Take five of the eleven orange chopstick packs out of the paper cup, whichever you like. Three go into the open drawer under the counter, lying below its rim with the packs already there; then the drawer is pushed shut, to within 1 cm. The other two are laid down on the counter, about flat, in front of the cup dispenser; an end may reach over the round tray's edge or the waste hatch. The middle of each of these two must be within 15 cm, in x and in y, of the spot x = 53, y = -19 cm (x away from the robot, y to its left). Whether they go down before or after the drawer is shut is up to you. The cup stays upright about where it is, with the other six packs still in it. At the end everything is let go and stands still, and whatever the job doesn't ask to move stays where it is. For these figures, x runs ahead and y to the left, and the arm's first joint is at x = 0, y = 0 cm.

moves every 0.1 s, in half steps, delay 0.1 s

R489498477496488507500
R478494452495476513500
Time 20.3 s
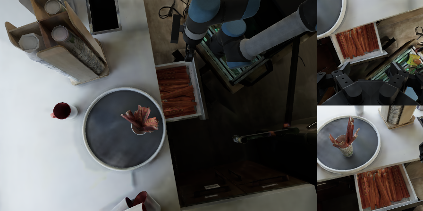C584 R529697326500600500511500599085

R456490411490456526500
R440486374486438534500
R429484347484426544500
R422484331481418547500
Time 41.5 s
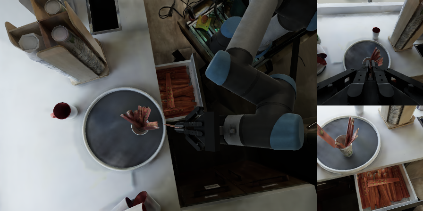C584 R515656247430572504497492600004

R552684571571452454496
R540704570574452453496
R532714570574452453496
R527718572574452453496
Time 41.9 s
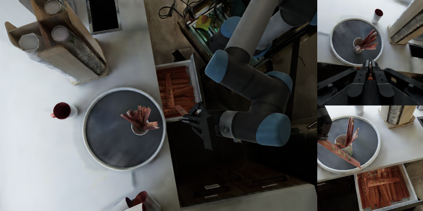C584 R522676254442581514474466590004

R525720573574452453496
R525720573574452453496
R525722573574452453496
R523724573574452453496
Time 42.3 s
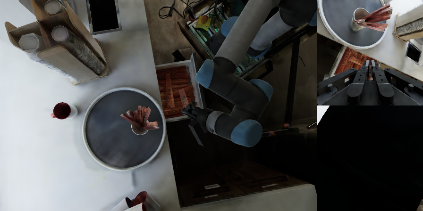C584 R525701263454584529450448569004

R523724573574452453496
R523724573574452453496
R523722573574452453496
R521722570573454455496
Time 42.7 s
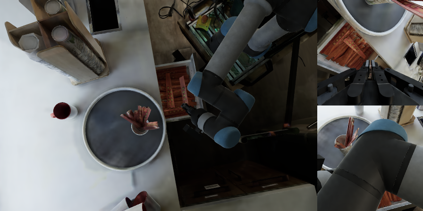C584 R528727271462580546428443540004

R521722570571454454496
R519724562564460461496
R519726555557464465496
R513726542540474474496
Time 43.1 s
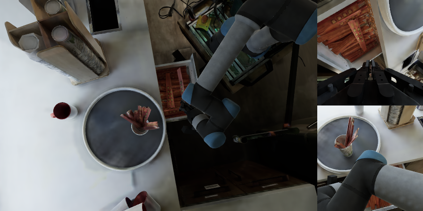C584 R530753279466571561414450510004

R512724531529482482496
R508704520517488487496
R505684513510494494496
R504646509507496495496
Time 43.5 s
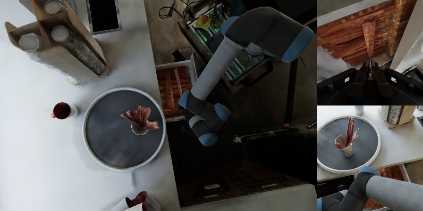C584 R531779282466565567410458496004

R505616507
R505578507
R503550505
R503530505502500498515
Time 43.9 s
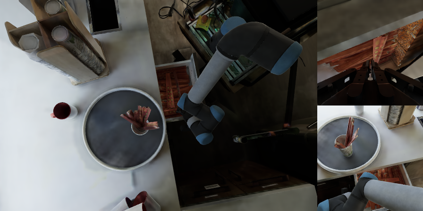C584 R531793283466565568409459494004

R503518505500500498515
R503512505500500500515
R503508505500500500515
R503506505500500500508
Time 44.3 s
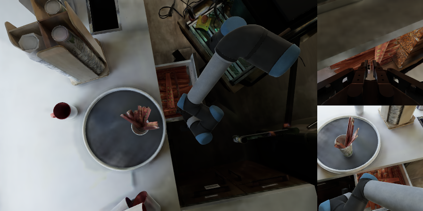C584 R531795283466565568409459494015

R502504502
hold
hold
hold
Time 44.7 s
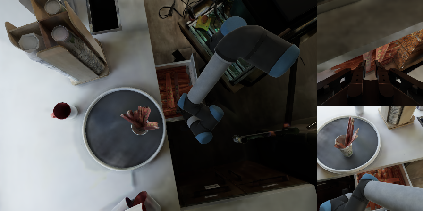C584 R531796283466565568409459494019

hold
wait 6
R502470492
R505440487
R511398480
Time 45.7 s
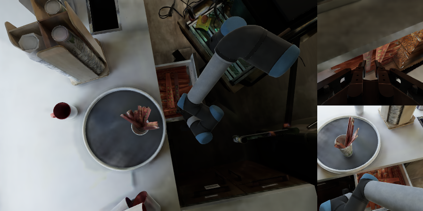C584 R532795283466565568409459494019

R514364472
R525348481489510506500
R535344491476518509500
R544376514457532517500
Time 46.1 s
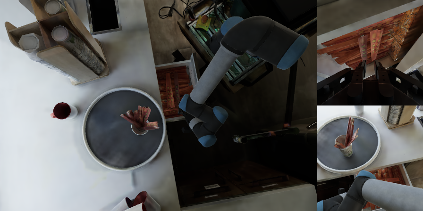C584 R533782280466565568409458495019

R552410534442544522500
R556448553430552528500
R558476564424558530500
R558494570419562531500
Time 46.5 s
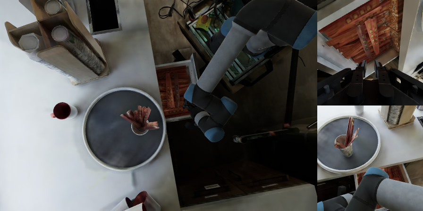C584 R539770283471576558414452519019

R560504573417564533500
R565508569417564533500
R570510564417564533500
R578512556417564533495
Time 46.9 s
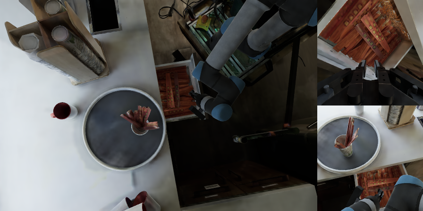C584 R546770292472588537430454555019

R586514547417564533495
R604518529417564533487
R620520512417564533487
R624544496422558530484
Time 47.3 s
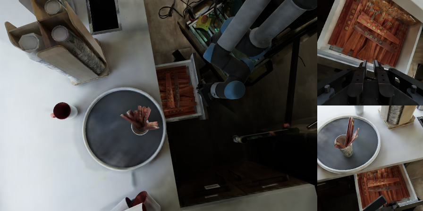C584 R557771297466593514455470584015

R624566486428554527486
R591592487447540519491
R559610491463526512494
R531606497478516505500
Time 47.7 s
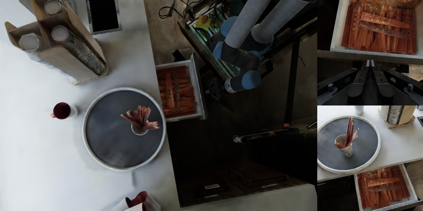C584 R570779295456590496478493597001

R512598501489508504500
R503570503496504501500
R501546504
R501526504
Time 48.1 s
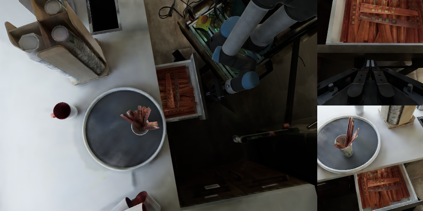C584 R573790295454588492482500598001

R501514504
R501506504
R499502504
R500500502
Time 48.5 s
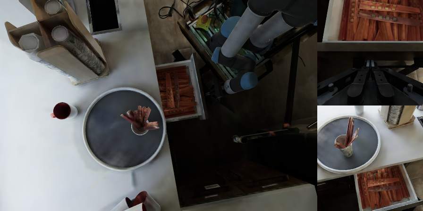C584 R573793295454588492483500598001

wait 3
R492498498
R484498497
R477498495
R473498492
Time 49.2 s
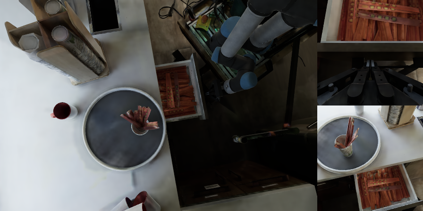C584 R572793295454588492483499599001

R469498491
R469500491
R457500489498500502499
R448500486497500505499
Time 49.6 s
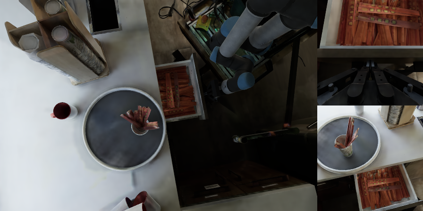C584 R569793295454588492483499599001

R432498485498500508499
R420498482498500510499
R400498478497500512499
R386498477497500514499
